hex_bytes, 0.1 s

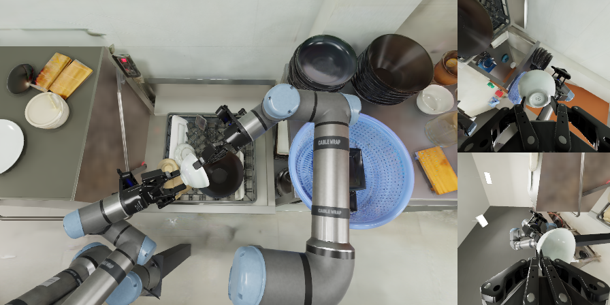R -97 658 159, -81 21 -55, 17 98 12, 5. L -154 700 123, 90 10 42, -14 -85 51, 59. Camera 1268, -1 96 29, 100 1 0

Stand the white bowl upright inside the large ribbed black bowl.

800800800800800800FFF82A8457338008008004D4
